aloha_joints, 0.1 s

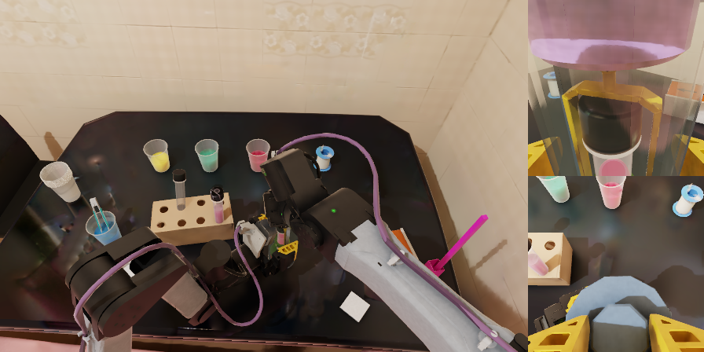R joints 39 81 79 -46 18 19, 326 -50 250, 69 15 -71, 23 -97 1, 35. L joints -39 110 28 82 10 0, 327 -48 124, 66 -75 -1, -75 -66 0, 68. Camera -61 -31 788, 64 4 -77, 7 -100 0
[-0.673, 1.923, 0.491, 1.428, 0.180, 0.000, 0.73, 0.683, 1.417, 1.373, -0.804, 0.319, 0.330, 0.37]

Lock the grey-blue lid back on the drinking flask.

[-0.674, 1.923, 0.491, 1.429, 0.178, 0.001, 0.29, 0.679, 1.418, 1.370, -0.803, 0.322, 0.334, 0.64]
